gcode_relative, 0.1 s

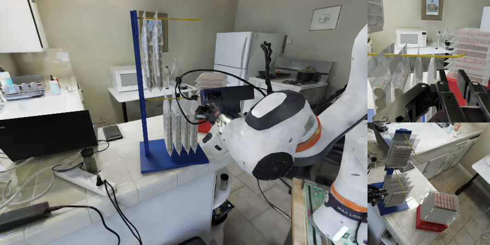R 486 113 263, 68 -73 -1, -73 -68 1, 21. Camera 264 652 466, 46 -78 -42, -86 -51 0

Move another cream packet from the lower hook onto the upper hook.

G91 G1 X3.9 Y-3.2 Z-1.4 A0.0 B0.0 C0.0 S21.1
